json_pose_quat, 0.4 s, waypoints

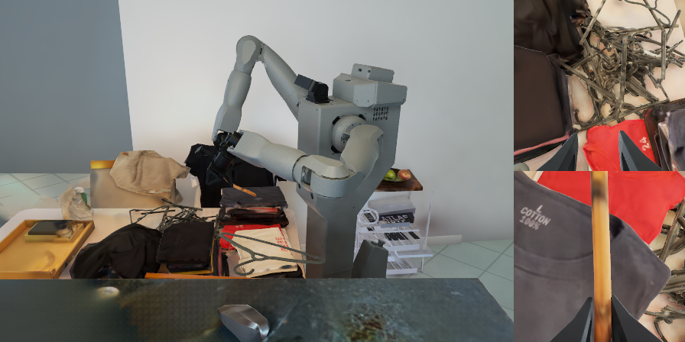R 389 -220 193, -10 46 -88, 98 20 -1, 14. L 560 12 324, 39 -43 -81, -52 -83 19, 32. Base. Head -6 64. Camera 983 1616 963, -34 -88 -34, -93 36 0
{"right": {"position": [0.389, -0.220, 0.193], "rotation": [0.192, -0.613, -0.752, -0.150], "gripper": 0.014}, "left": {"position": [0.560, 0.012, 0.324], "rotation": [0.170, 0.922, -0.236, 0.256], "gripper": 0.032}, "base": [0.000, 0.000, 0.000], "head": [-0.103, 1.108]}

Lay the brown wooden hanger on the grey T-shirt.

{"right": {"position": [0.357, -0.213, 0.179], "rotation": [0.194, -0.601, -0.760, -0.152], "gripper": 0.000}, "left": {"rotation": [0.170, 0.922, -0.236, 0.257], "gripper": 0.033}}
